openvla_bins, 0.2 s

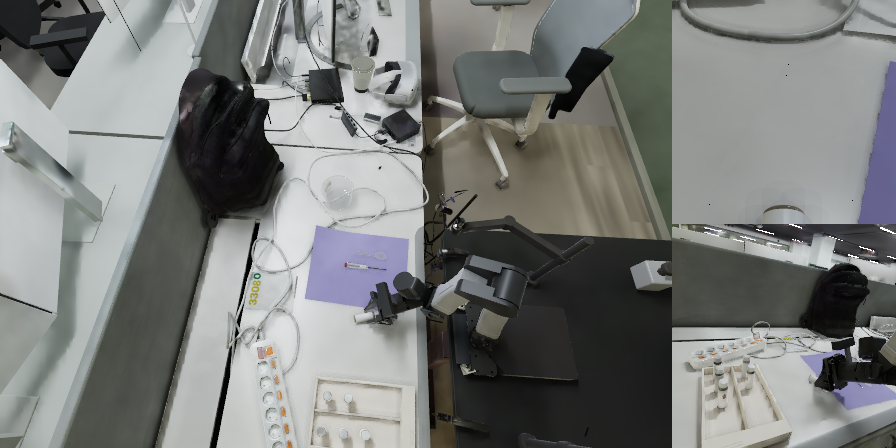R 104 285 1131, -85 37 36, -19 -87 45, 39. Camera 1155, 0 -45 -89

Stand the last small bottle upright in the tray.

128 128 128 128 127 128 126
